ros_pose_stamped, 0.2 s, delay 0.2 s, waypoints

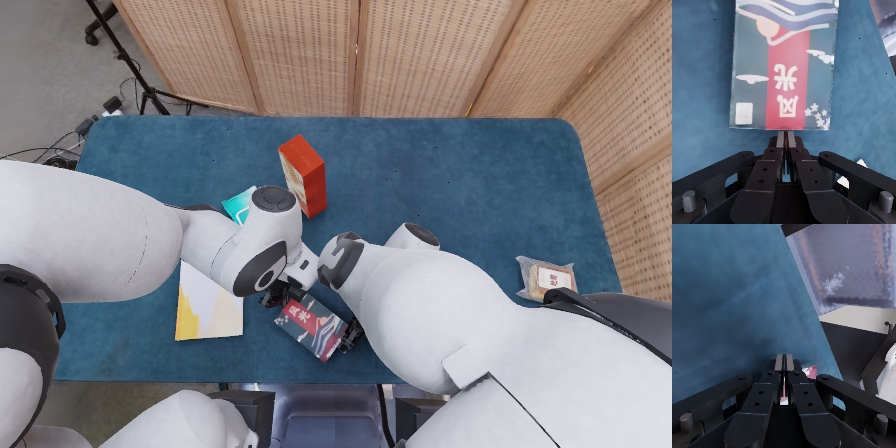R 193 -15 27, -52 36 -78, -67 40 63, 1. L 284 132 41, -31 5 -95, -83 47 29, 1. Camera 137 11 862, 38 1 -93, 4 -100 1
right_pose: {position: {x: 0.1927, y: -0.0147, z: 0.0266}, orientation: {x: 0.459, y: -0.823, z: -0.301, w: 0.146}}
right_gripper: {position: 0.0013}
left_pose: {position: {x: 0.2835, y: 0.1320, z: 0.0410}, orientation: {x: 0.503, y: -0.850, z: -0.102, w: 0.119}}
left_gripper: {position: 0.0012}

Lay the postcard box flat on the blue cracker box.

right_pose: {position: {x: 0.1999, y: -0.0019, z: 0.0674}, orientation: {x: 0.454, y: -0.827, z: -0.306, w: 0.126}}
right_gripper: {position: 0.0000}
left_pose: {position: {x: 0.2729, y: 0.1339, z: 0.0687}, orientation: {x: 0.493, y: -0.855, z: -0.111, w: 0.117}}
left_gripper: {position: 0.0000}
